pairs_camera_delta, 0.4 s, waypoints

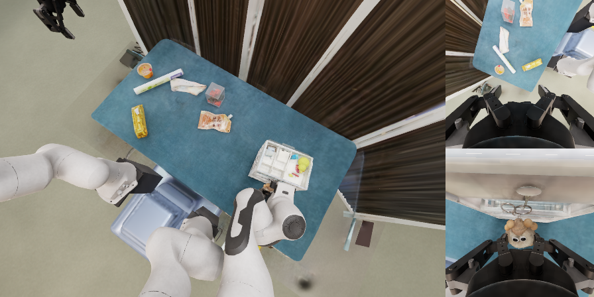R 216 204 820, 5 -5 100, 96 29 -4, 51. L -477 -399 574, 0 24 97, -15 96 -24, 85. Camera 976, 0 -24 -97

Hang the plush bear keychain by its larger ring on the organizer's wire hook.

R: position x=+0 y=+0 z=+2 rotation rx=+0.1 ry=+0.1 rz=+0.1 grip=-40 | L: position x=+0 y=+0 z=+0
